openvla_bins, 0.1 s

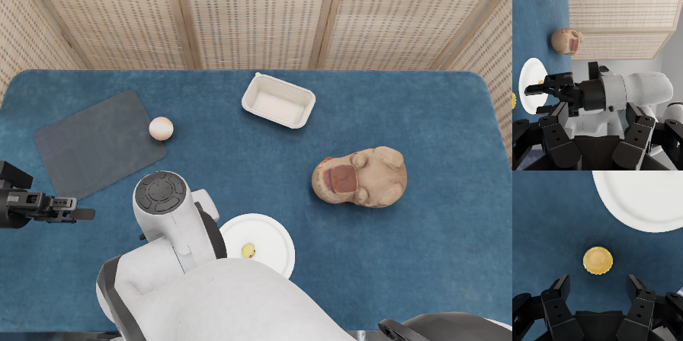R -180 166 776, -15 42 90, 49 82 -30, 65. L -328 73 658, 100 2 0, 1 -35 -94, 68. Camera 872, 1 -35 -94

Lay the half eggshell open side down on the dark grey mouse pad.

128 130 132 128 128 128 194 128 128 128 128 128 128 204
